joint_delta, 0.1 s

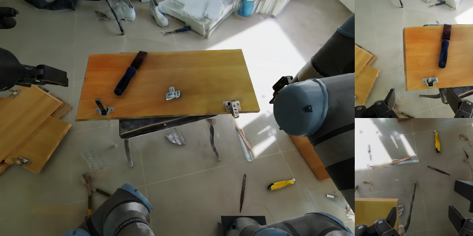R joints -78 -69 -114 -87 90 96, 359 -311 539, 0 0 -100, -100 -9 0, 87. L joints -45 -54 -111 -87 70 42, 376 306 675, 46 -3 -89, -1 -100 3, 87. Camera 104 2 1027, 45 -1 -89, 0 -100 1

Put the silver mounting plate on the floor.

R608400571529500578501
